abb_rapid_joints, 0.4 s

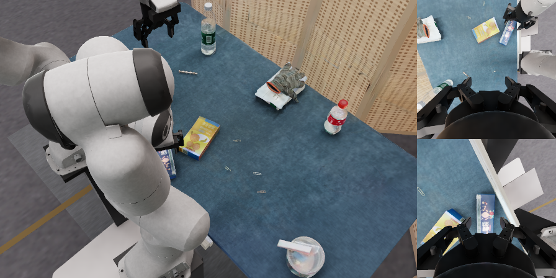R joints 18 -9 46 -170 24 162 111, 167 18 67, -1 0 -100, -91 42 1, 72. L joints -1 -41 -1 -153 -1 111 46, 327 236 314, -1 0 -100, -100 4 1, 85. Camera -108 -572 1064, 35 45 -82, 78 -62 0
T_ROB_R: MoveAbsJ [18.1,-8.9,46.5,-170.1,23.7,162.5,111.1], vmax, fine, tool0;
T_ROB_R: g_MoveTo 72.3;
T_ROB_L: MoveAbsJ [-1.0,-41.2,-0.7,-153.1,-0.8,111.4,45.8], vmax, fine, tool0;
T_ROB_L: g_MoveTo 84.9;

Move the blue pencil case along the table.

T_ROB_R: MoveAbsJ [15.5,-6.7,48.0,-170.1,19.9,164.7,113.9], vmax, fine, tool0;
T_ROB_R: g_MoveTo 72.5;
